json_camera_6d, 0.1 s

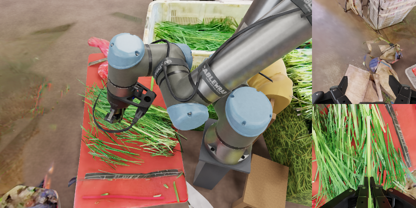R -122 45 724, -18 55 82, -43 71 -56, 7. L -324 427 31, -47 37 80, 29 -79 54, 87. Camera 1120, 1 -56 -83
{"right": {"position": [-0.122, 0.045, 0.724], "rotation": [0.885, 0.452, -0.106, -0.428, 0.706, -0.564], "gripper": 0.007}, "left": {"position": [-0.324, 0.427, 0.031], "rotation": [-0.832, -0.487, -0.266, 0.290, -0.790, 0.540], "gripper": 0.087}}

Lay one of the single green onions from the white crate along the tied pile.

{"right": {"position": [-0.124, 0.053, 0.727], "rotation": [0.887, 0.449, -0.107, -0.427, 0.710, -0.560], "gripper": 0.007}, "left": {"position": [-0.324, 0.427, 0.031], "rotation": [-0.832, -0.487, -0.266, 0.290, -0.790, 0.540], "gripper": 0.087}}
